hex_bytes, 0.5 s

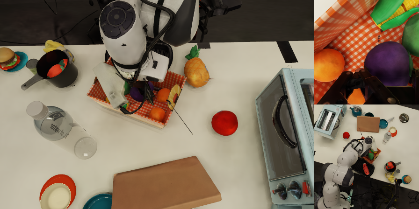R -54 594 348, 6 99 12, -51 -8 86, 61. Camera 631, -1 89 45, 100 2 0

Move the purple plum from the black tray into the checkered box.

80C7F7804800800800105
